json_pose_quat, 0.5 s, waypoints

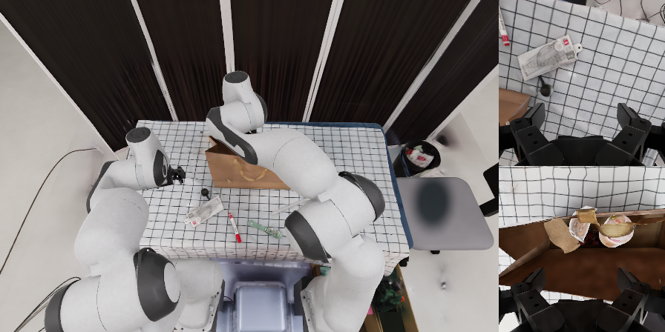R 510 107 319, -2 3 -100, -1 -100 -3, 85. L 356 375 244, 1 0 -100, -25 97 0, 85. Camera -95 27 1182, 50 3 -86, 4 -100 -1
{"right": {"position": [0.510, 0.107, 0.319], "rotation": [0.014, -1.000, 0.004, 0.010], "gripper": 0.085}, "left": {"position": [0.356, 0.375, 0.244], "rotation": [0.003, -0.126, 0.992, 0.001], "gripper": 0.085}}

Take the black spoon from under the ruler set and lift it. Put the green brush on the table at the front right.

{"right": {"position": [0.385, 0.069, 0.335], "rotation": [-0.001, -0.945, 0.327, 0.002]}, "left": {"position": [0.417, 0.292, 0.132], "rotation": [0.015, -0.103, 0.995, -0.001]}}
